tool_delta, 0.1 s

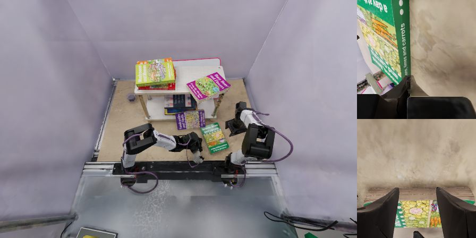R 339 905 411, 14 99 4, 28 0 -96, 53. L 143 920 352, 73 66 18, -62 75 -21, 0. Camera 952, -1 87 49, 100 1 0

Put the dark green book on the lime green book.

R496501519500500501501 L500515518500500499500
